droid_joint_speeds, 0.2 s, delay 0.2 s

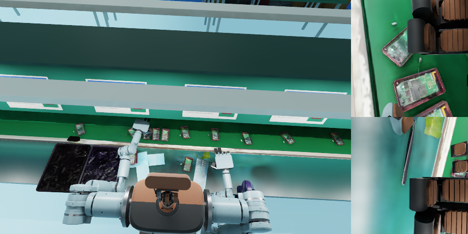R joints 84 -120 101 87 -67 22 -156, 391 -327 51, 15 -6 -99, -93 32 -16, 78, tips -75 -63 116, -94 -152 119, -72 -167 115, -14 -82 62, 5 -92 53. L joints -104 -100 -94 77 -19 -14 -131, 593 218 59, -11 21 -97, 97 24 -6, 116, tips -78 57 118, -105 186 106, -80 199 102, -12 82 61, 8 92 53. Camera -143 -18 1338, 57 0 -82, 4 -100 3

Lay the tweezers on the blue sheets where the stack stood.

[0.07, -0.07, 0.16, -0.18, 0.09, 0.16, -0.20, 0.74, 0.007, -0.055, -0.041, 0.085, 0.171, -0.025, 0.081, 0.174, -0.012, 0.000, 0.000, 0.000, 0.000, 0.000, 0.000, 0.00, 0.00, 0.00, 0.00, 0.00, 0.00, 0.00, 0.19, 0.000, 0.000, 0.000, 0.000, 0.000, 0.000, 0.000, 0.000, 0.000, 0.000, 0.000, 0.000, 0.000, 0.000, 0.000]
